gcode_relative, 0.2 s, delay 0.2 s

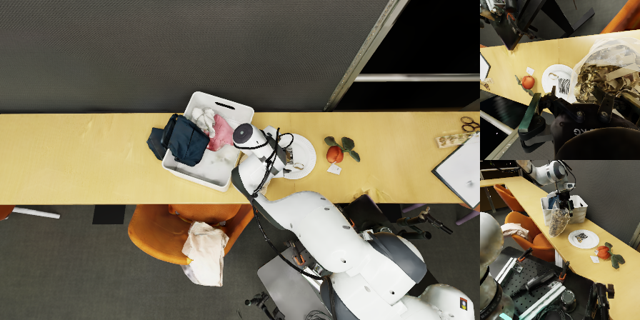R 650 37 165, -18 -33 -93, 49 79 -38, 88. Camera 455 310 1182, 26 -15 -95, -51 -86 -1

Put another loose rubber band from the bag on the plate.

G91 G1 X-2.1 Y-1.7 Z2.3 A-2.7 B1.6 C-0.4 S88.2
